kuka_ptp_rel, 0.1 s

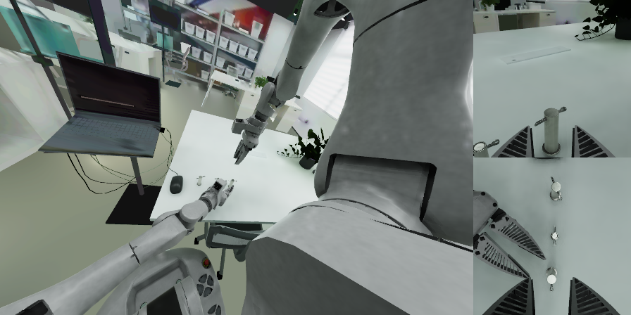R joints 96 -2 141 -113 98 26 39, 403 -417 236, 4 10 -99, 91 -42 0, 37. L joints 29 6 77 -87 -25 17 10, 368 -398 71, 40 -85 -36, -90 -43 0, 40. Base. Head -38 45. Camera 51 -15 659, 53 -59 -61, -53 -79 31

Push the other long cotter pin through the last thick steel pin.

END
